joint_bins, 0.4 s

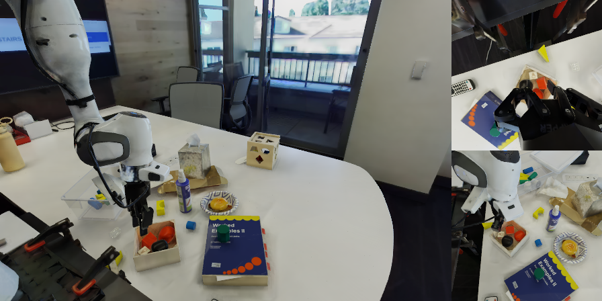R joints 16 28 -15 -152 30 167 -11, 340 -41 118, -18 -1 -98, 30 95 -6, 49. Camera 9 -546 638, 77 46 -44, 51 -86 -2

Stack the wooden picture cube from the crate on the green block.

128 128 128 128 127 128 129 145
